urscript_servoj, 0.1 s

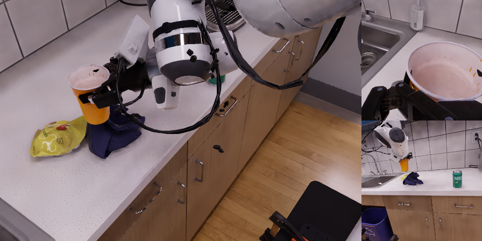R joints -14 3 10 -130 118 147 40, 660 26 395, 81 44 -38, 48 -88 1, 83. Camera 93 427 949, 43 -56 -71, -79 -61 0
servoj([-0.2424, 0.0598, 0.1829, -2.2734, 2.0603, 2.5577, 0.7056])
rq_move(11)

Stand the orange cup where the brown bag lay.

servoj([-0.2839, 0.0401, 0.1431, -2.2949, 1.9855, 2.5025, 0.7606])
rq_move(13)
